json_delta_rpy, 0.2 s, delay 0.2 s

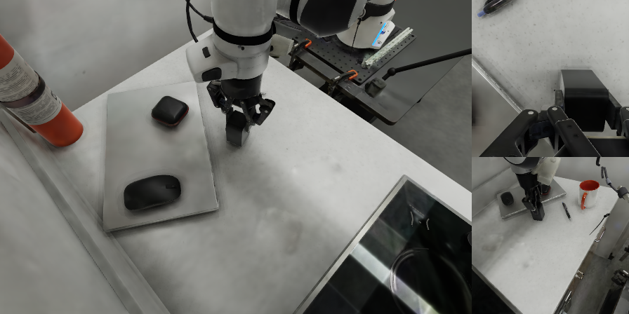R 628 67 62, 1 0 -100, -36 93 -1, 41. Camera 861 312 530, -32 -35 -88, -74 67 0

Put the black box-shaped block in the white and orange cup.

{"arm": {"position": {"x": -1.1, "y": -0.2, "z": 18.6}, "rotation": {"roll": -0.1, "pitch": 0.0, "yaw": -0.2}, "grip": 0.23}}
